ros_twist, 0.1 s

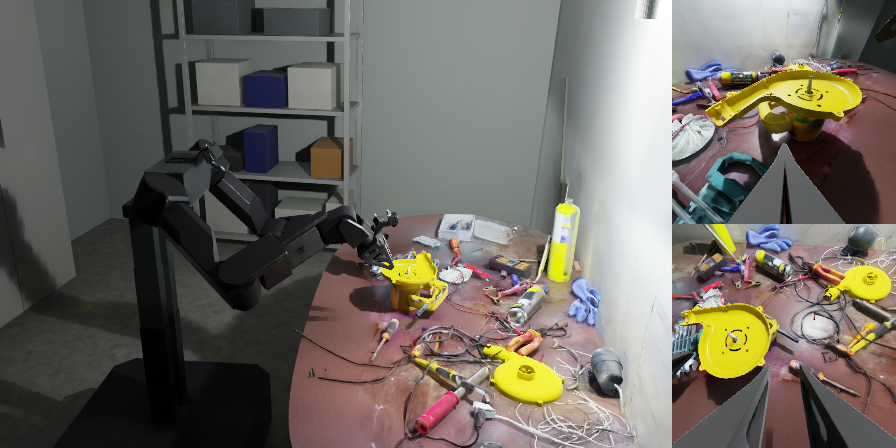R 734 -233 193, 67 15 -72, 12 -99 -9, 32. L 741 6 97, 67 -69 -27, -72 -70 2, 0. Base. Camera 732 -1749 852, -8 94 -34, 100 9 0

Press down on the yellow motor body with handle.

right_twist: {linear: {x: -0.001, y: -0.004, z: -0.001}, angular: {x: 0.00, y: 0.00, z: 0.00}}
right_gripper: {position: 0.034}
left_twist: {linear: {x: -0.003, y: -0.002, z: 0.029}, angular: {x: -0.01, y: -0.06, z: -0.01}}
left_gripper: {position: 0.000}
cmd_vel: {linear: {x: 0.000, y: 0.000}, angular: {z: 0.00}}
